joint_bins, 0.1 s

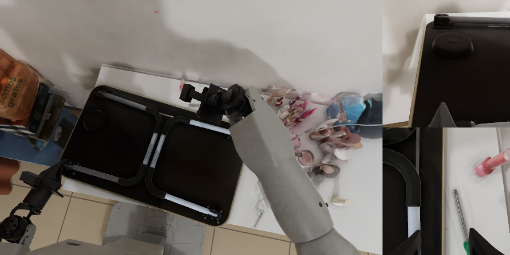R joints -23 -43 39 102 12 -35 63, 542 -127 109, 17 45 -87, 98 -11 14, 42. L joints -51 4 10 -118 7 -7 16, 294 271 52, 95 -16 -27, -16 -99 2, 0. Camera 269 -151 858, 26 5 -96, 19 -98 0

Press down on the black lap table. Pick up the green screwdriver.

123 128 132 124 131 131 132 120 128 127 128 128 129 130 128 0
